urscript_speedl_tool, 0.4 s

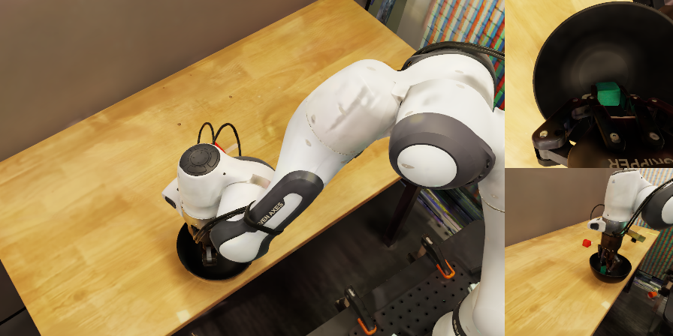R -86 1148 558, 0 100 -1, 10 -1 -99, 32. Camera 1181, 0 83 56, 100 0 0

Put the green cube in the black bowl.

speedl(in_tool([-0.001, 0.000, -0.002, 0.00, 0.00, 0.00]), a=5)
rq_move(255)
